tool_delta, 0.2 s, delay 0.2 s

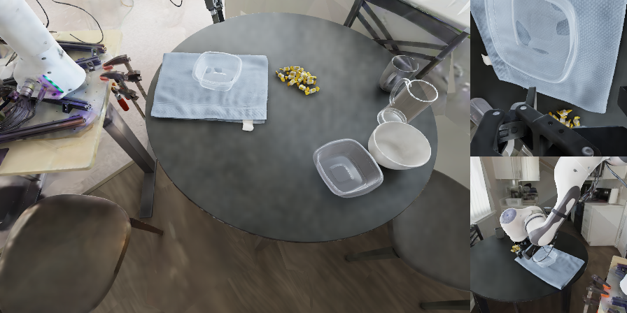R -52 505 801, 27 81 -52, 16 49 86, 86. Camera 659, 1 89 45, 100 -1 0

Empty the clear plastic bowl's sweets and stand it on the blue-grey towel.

R510489486502504501504
